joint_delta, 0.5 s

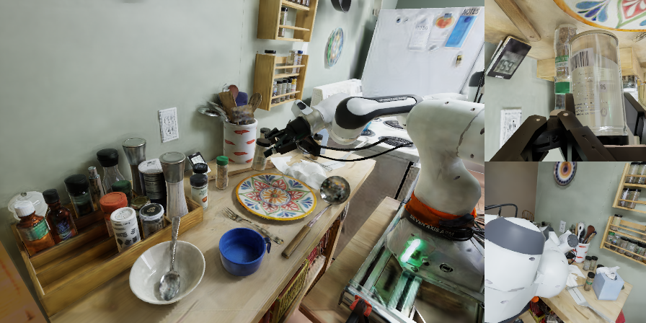R joints 73 -83 -107 -153 -51 158 -60, 468 90 139, 36 81 -47, -91 41 0, 48. Camera 19 661 460, 62 -64 -45, -70 -71 5

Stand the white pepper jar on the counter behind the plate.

R645475468622524538473460
